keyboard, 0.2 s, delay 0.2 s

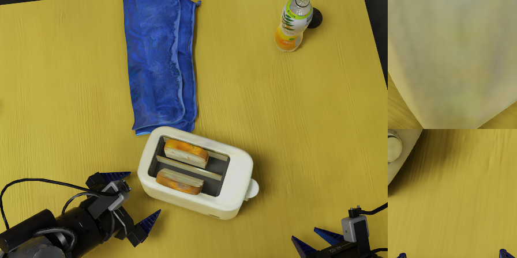R 232 1015 62, -52 65 56, 85 42 31, 61. L -110 1027 150, 64 56 53, 64 0 -77, 103. Camera 1082, 0 96 27, 100 0 0

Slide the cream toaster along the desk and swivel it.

R> x1 L> d10 s2
